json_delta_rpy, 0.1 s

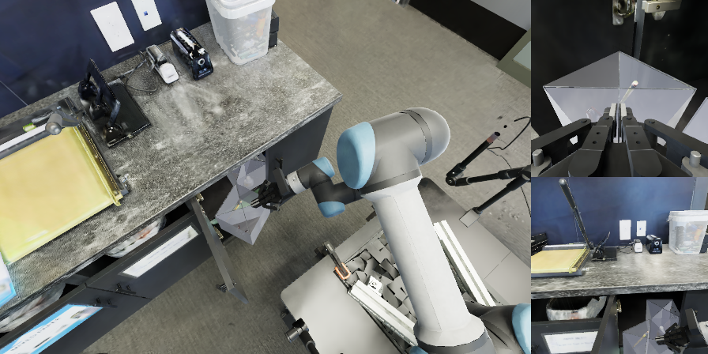R 633 202 171, 24 83 -50, 96 -28 0, 3. Camera 298 384 1147, 37 -25 -89, -56 -83 0

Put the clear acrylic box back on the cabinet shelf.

{"arm": {"position": {"x": 4.7, "y": 3.7, "z": 0.1}, "rotation": {"roll": -0.1, "pitch": 0.0, "yaw": -1.6}, "grip": 0.00}}
